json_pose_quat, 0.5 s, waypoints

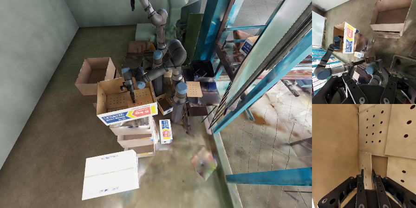R -517 -256 262, -13 -64 -76, 16 74 -65, 27. L -166 515 697, -23 -47 -85, 11 86 -51, 88. Camera -566 -970 1300, 19 49 -85, 91 -42 -4
{"right": {"position": [-0.517, -0.256, 0.262], "rotation": [0.034, -0.098, -0.932, 0.348], "gripper": 0.027}, "left": {"position": [-0.166, 0.515, 0.697], "rotation": [0.098, -0.082, -0.958, 0.256], "gripper": 0.088}}

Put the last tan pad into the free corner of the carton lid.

{"right": {"position": [-0.516, -0.249, 0.232], "rotation": [0.026, -0.100, -0.952, 0.288], "gripper": 0.044}, "left": {"position": [-0.166, 0.514, 0.697]}}
